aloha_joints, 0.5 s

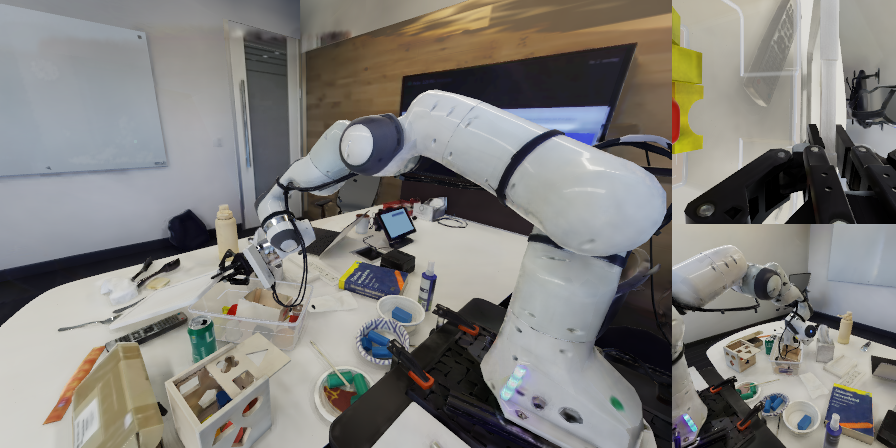R joints 5 68 6 -74 100 139 -40, 777 251 146, 45 77 -46, 38 30 88, 14. Camera -20 493 610, 68 -65 -34, -68 -73 3
[0.096, 1.187, 0.098, -1.285, 1.745, 2.429, -0.696, 0.16]

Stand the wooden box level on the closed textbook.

[0.114, 1.225, 0.086, -1.245, 1.730, 2.451, -0.659, 0.41]
